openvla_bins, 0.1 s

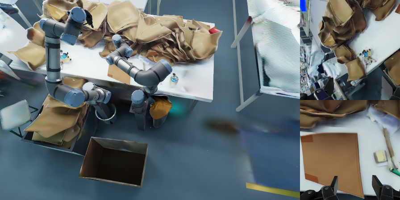R -255 -408 1552, 4 26 96, 99 11 -7, 65. L -522 -508 1076, -49 -21 84, 32 86 40, 88. Camera 2162, 1 -45 -89

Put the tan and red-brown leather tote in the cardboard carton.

109 130 140 123 126 127 167 126 127 122 130 126 131 255
